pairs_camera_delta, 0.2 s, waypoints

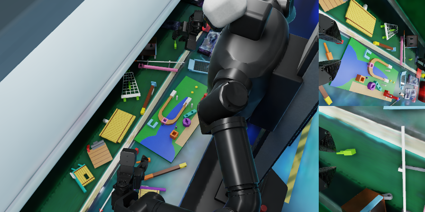R 96 -360 1683, -34 15 93, -93 -19 -31, 25. L -80 189 1171, 14 -35 93, 99 14 -9, 30. Camera 1265, 0 -56 -83

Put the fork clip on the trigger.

R: position x=-3 y=-4 z=+4 rotation rx=+1.5 ry=-0.3 rz=-0.4 grip=-1 | L: position x=+0 y=+0 z=+0 rotation rx=-0.1 ry=+0.1 rz=+0.1 grip=-1
